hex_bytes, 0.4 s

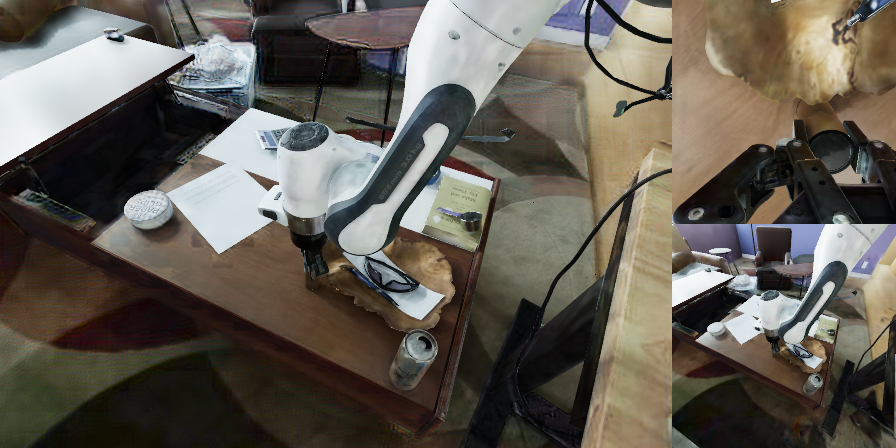R -32 633 410, 1 100 0, 37 0 -93, 32. Camera 696, 2 76 65, 100 -3 0

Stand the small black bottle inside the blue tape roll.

806800598800800800FEC
